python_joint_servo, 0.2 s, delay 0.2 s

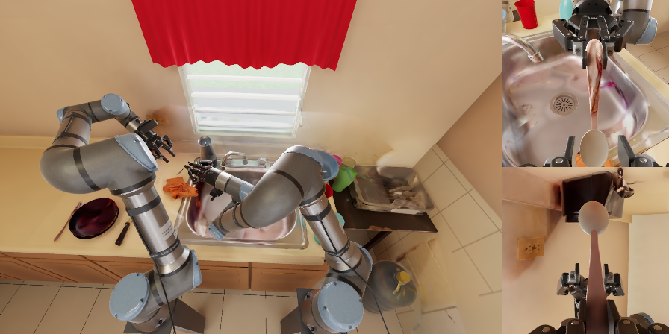R joints -34 -130 -110 60 97 -180, 492 246 245, 45 89 -1, -89 45 0, 22. L joints -59 -120 -68 -128 65 157, 547 352 236, -35 -69 -63, -90 45 1, 42. Camera -101 -46 911, 67 2 -74, 4 -100 1
right.servo_j([-0.587, -2.272, -1.920, 1.044, 1.686, -3.145])
right.gripper.move(0.022)
left.servo_j([-1.031, -2.090, -1.195, -2.237, 1.142, 2.749])
left.gripper.move(0.042)

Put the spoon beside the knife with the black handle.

right.servo_j([-0.588, -2.271, -1.922, 1.042, 1.687, -3.146])
right.gripper.move(0.000)
left.servo_j([-1.076, -2.021, -1.401, -2.085, 1.117, 2.721])
